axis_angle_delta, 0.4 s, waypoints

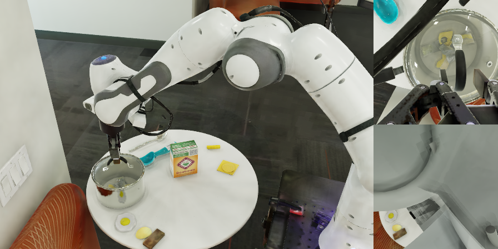R 712 -103 161, 0 0 -100, -46 89 0, 40. Camera 188 701 973, 27 -76 -59, -94 -33 0

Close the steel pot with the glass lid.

position: -1.6 0.4 9.7; rotation: -0.78 -0.63 -0.05 0.2; gripper: 5.7
